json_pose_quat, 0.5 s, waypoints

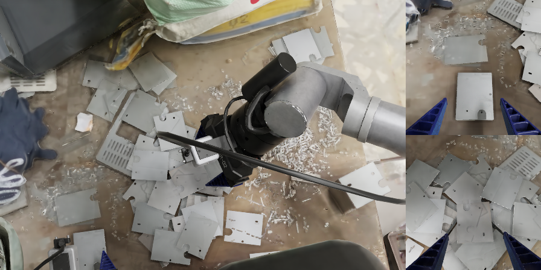R 350 -10 69, -11 61 -79, 98 18 0, 70. L 234 238 63, 67 -5 -74, -8 -100 0, 68. Camera 144 36 1097, 25 -6 -97, -23 -97 0
{"right": {"position": [0.350, -0.010, 0.069], "rotation": [0.250, -0.604, -0.726, -0.211], "gripper": 0.070}, "left": {"position": [0.234, 0.238, 0.063], "rotation": [0.014, 0.932, -0.040, 0.361], "gripper": 0.068}}

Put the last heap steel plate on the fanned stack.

{"right": {"position": [0.344, 0.014, 0.016], "rotation": [0.212, -0.596, -0.748, -0.200]}, "left": {"rotation": [0.014, 0.932, -0.040, 0.360], "gripper": 0.067}}
